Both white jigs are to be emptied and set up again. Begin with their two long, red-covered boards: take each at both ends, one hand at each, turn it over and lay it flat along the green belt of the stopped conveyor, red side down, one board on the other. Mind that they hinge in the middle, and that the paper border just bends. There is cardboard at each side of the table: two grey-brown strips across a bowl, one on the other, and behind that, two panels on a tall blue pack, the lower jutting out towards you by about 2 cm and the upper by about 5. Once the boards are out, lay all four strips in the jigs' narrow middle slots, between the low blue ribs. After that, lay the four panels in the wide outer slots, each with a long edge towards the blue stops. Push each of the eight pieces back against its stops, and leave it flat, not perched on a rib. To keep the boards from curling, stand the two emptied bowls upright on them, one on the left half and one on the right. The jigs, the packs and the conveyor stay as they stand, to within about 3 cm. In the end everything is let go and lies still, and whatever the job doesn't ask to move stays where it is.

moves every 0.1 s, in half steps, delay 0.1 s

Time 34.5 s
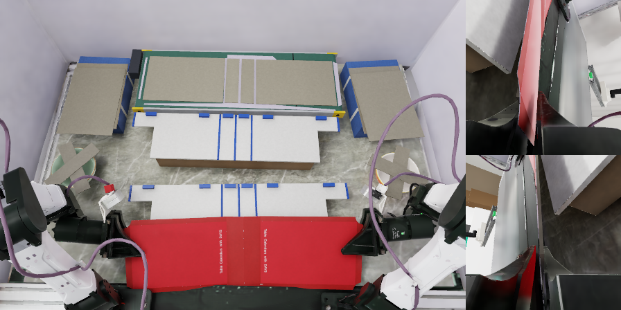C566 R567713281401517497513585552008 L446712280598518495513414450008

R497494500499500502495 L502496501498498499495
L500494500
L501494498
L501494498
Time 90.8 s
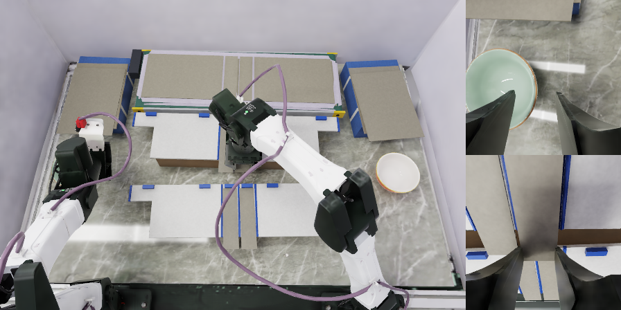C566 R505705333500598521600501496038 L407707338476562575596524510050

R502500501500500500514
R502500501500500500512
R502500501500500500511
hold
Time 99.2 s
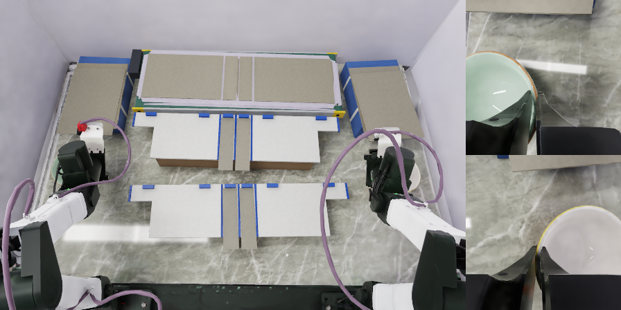C566 R599719336524563573596474490007 L402717342475562574596525512009

R464334535508496499494 L538358523498500499493
R435324560511486499494 L564338545504512501494
R418338567508480499494 L582336558506520502494
R403378569503476500494 L597366563502526501494
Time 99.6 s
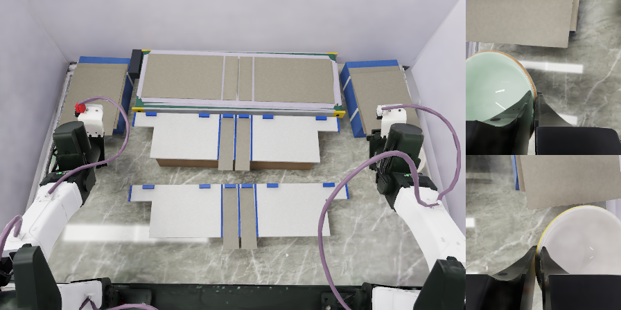C566 R593698343520562576597475496007 L409700347480563575597523507008

R394408573498474499494 L605392565497526503494
R388436583496474499494 L616422574496528502494
R384446590498474499494 L622444579495528503494
R382450599501474498494 L622454585496526502494
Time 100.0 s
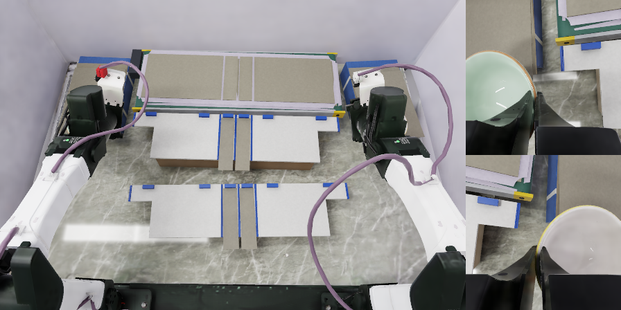C566 R576685356507563577596475511007 L426685359493562578597523491008

R381450606506474500494 L621452592500526503494
R380458613508472499494 L623454599504526501494
R379466615510470501494 L626460602504528501494
R382482612508466499494 L628472603504532501494
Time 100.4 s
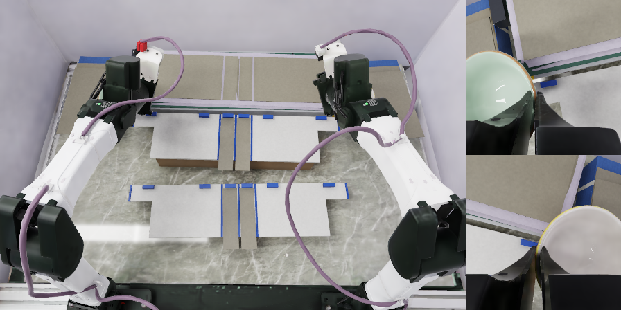C566 R558683373496564576594476525007 L445682375504564577594523477008

R383490613508464499494 L628482603504536501494
R399500601510468498494 L617494597506536502494
R414506587511474499494 L605504589506536502494
R440508559508482499494 L581510571506526502494
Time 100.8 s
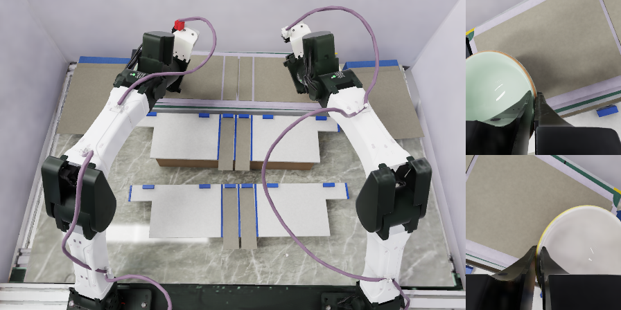C566 R542688390485565575589476538007 L464685392516564575590522462008

R458504545510490501494 L565510556506518502494
R472492532513494501494 L542504534506510502494
R480488523513496501494 L529496525507508501494
R483496517513496501494 L519500511506506500494
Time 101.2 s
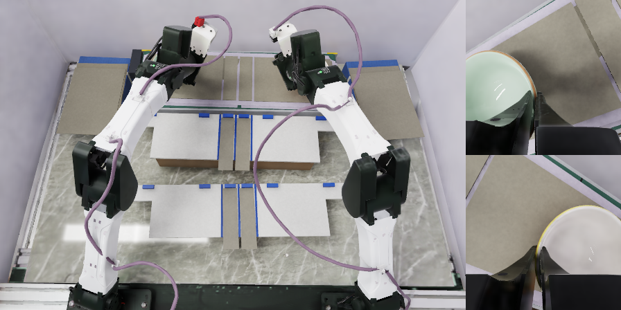C566 R538693396482565574587476542007 L472691401520564574587523456008

R483502517511496502494 L516506509506504500494
R483502514510496501494 L515510507506504500494
R484502510508496499494 L514514505
R485502508507496501494 L514512502
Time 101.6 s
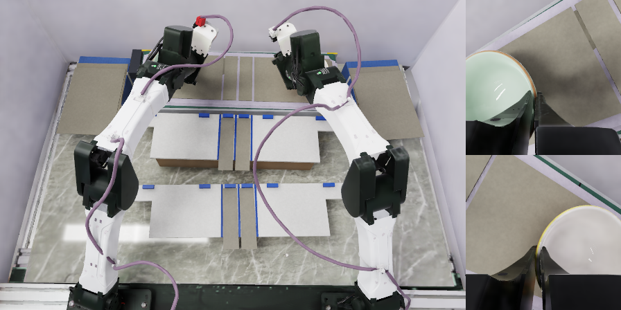C566 R538693397482564575587475542007 L472691402521563575586524456008

R486502507507496501494 L513512498
R485502505506496500505 L511512494
R486502504506496500500 L511512494
R487500502 L511512494
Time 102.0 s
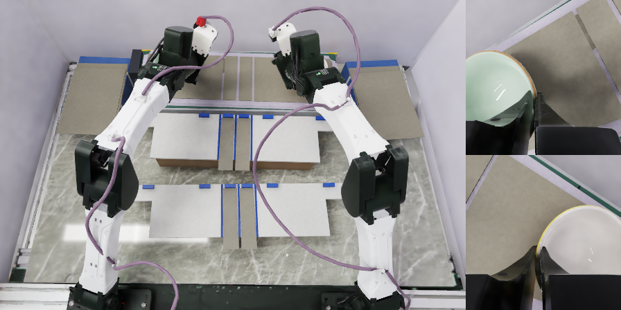C566 R538693398482563576587475542007 L472692403521561576586525456008

R489500501 L511512494
R491500498 L509512492
R494500498499500502518 L509510492496502499514
R497500497499500502518 L509510492496502499507
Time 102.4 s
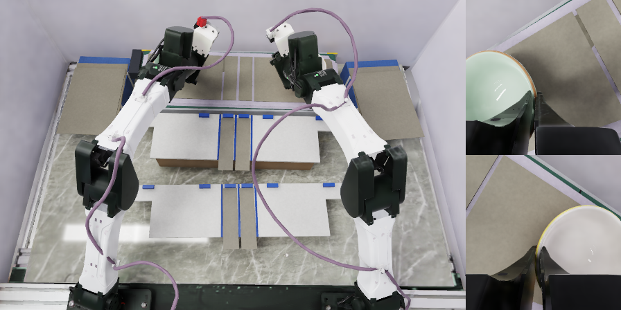C566 R536694399481561577587473542008 L472692403521561577586526456008

R498500496499500502515 L508510494494502498505
R501502496 L501500498
R503502497 L497496500
R504498498 L497496500
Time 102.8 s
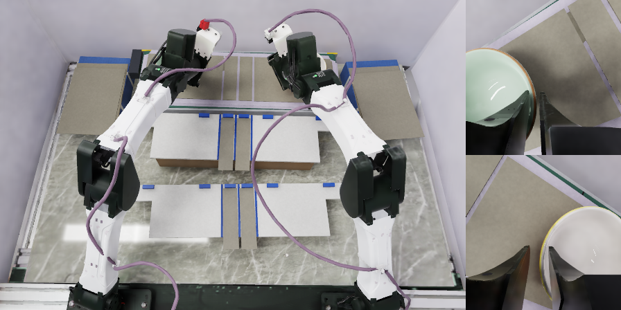C566 R536694398481561577586473543024 L474693402522562575586525454014

R504496498 L497496500
R502478491499502502512 L496490499500500500523
R502462483499502502512 L498482496500500500523
R501440469499502502509 L498460487503500500517
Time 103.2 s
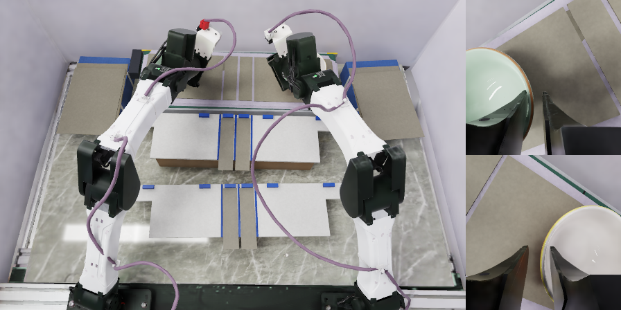C566 R536694398481561576586473543032 L474694402522563574586524454028

R500414455 L497436482
R533394438507518519500 L486408461508492494500
R567382423514534533500 L473382439512484486500
R607406432516552548500 L436374434518466470500
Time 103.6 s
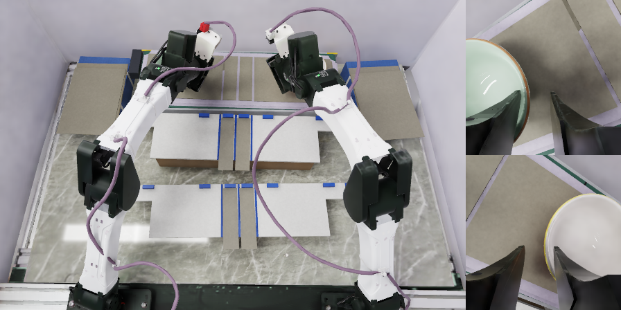C566 R536690392481564575588477542036 L474695398522567571586521453037

R629422464523564559500 L403372444522450456500
R644450493526570565500 L378394473530436444500
R644478498526570568500 L359422497533428438500
R633488494527566569500 L356450504532426435500
